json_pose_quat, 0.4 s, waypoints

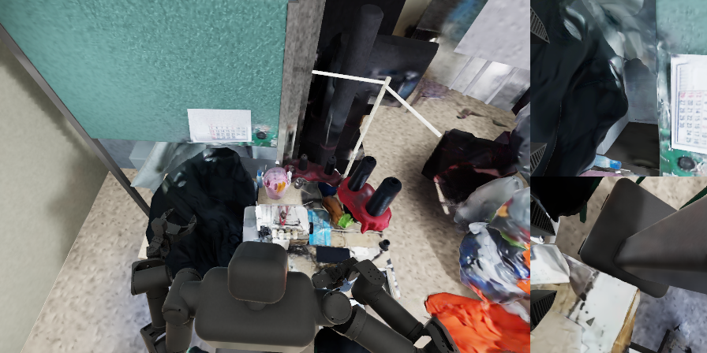R 120 -248 21, -17 30 -94, 89 46 -1, 56. L 373 343 188, 94 -24 -26, -25 -97 0, 94. Camera -129 -23 1232, 56 2 -83, 6 -100 1
{"right": {"position": [0.120, -0.248, 0.021], "rotation": [0.153, -0.513, -0.840, -0.087], "gripper": 0.056}, "left": {"position": [0.373, 0.343, 0.188], "rotation": [0.076, 0.787, -0.100, 0.605], "gripper": 0.094}}

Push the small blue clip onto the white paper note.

{"right": {"position": [0.122, -0.247, 0.040], "rotation": [0.147, -0.514, -0.840, -0.092]}}
